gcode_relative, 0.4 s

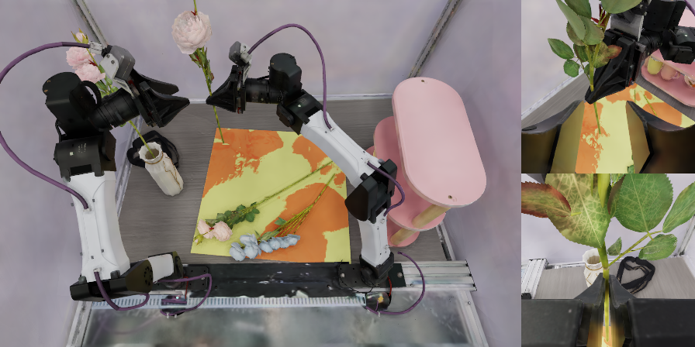R 364 148 422, 8 99 6, 100 -8 -5, 3. L 296 201 509, 61 -79 -1, -79 -61 3, 43. Camera -156 13 955, 49 2 -87, -1 -100 -3

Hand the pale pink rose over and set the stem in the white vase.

T1 G91 G1 X-5.1 Y-2.7 Z10.0 A0.9 B-1.1 C0.2 S0.0
T2 G91 G1 X0.1 Y0.0 Z0.8 A0.0 B-0.2 C0.0 S42.5
